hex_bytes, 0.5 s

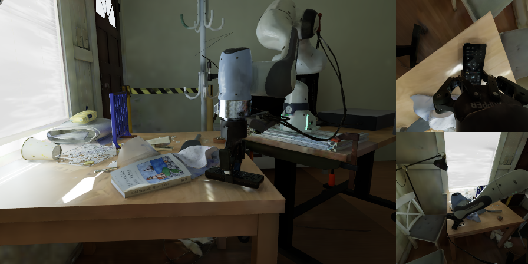R 97 257 673, -1 100 2, -50 1 -87, 55. Camera 278, 0 19 98, 100 1 0

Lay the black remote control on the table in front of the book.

7FF8058047F88037FED38
